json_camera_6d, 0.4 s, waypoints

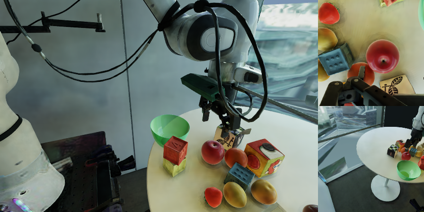R 176 73 487, -1 89 46, -36 -43 83, 87. Camera 429, 2 -87 -48
{"arm": {"position": [0.176, 0.073, 0.487], "rotation": [-0.934, 0.151, -0.324, -0.357, -0.430, 0.830], "gripper": 0.087}}

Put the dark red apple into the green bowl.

{"arm": {"position": [0.189, 0.077, 0.481], "rotation": [-0.931, 0.158, -0.329, -0.364, -0.457, 0.812], "gripper": 0.087}}
